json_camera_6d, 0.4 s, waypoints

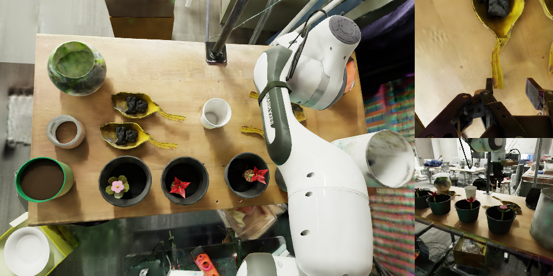R 202 -151 809, -17 16 97, -30 93 -21, 42. Camera 842, 21 -16 -97
{"arm": {"position": [0.202, -0.151, 0.809], "rotation": [0.938, 0.329, 0.104, -0.304, 0.930, -0.207], "gripper": 0.042}}

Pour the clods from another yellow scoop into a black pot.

{"arm": {"position": [0.194, -0.158, 0.816], "rotation": [0.938, 0.313, 0.148, -0.278, 0.936, -0.216], "gripper": 0.042}}
